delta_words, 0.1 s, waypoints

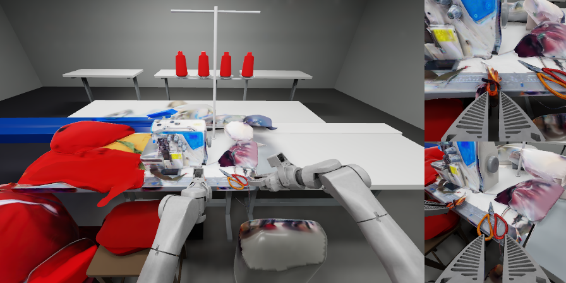R 194 569 559, -45 67 59, 80 0 60, 38. L -45 617 560, 1 64 76, 100 0 -1, 19. Base. Camera 651, 1 54 84, 100 -1 0

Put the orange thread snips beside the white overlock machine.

R away 1 tipaway 0 open 1 L left 2 up 6 away 2 cw 1 close 9 B500500500
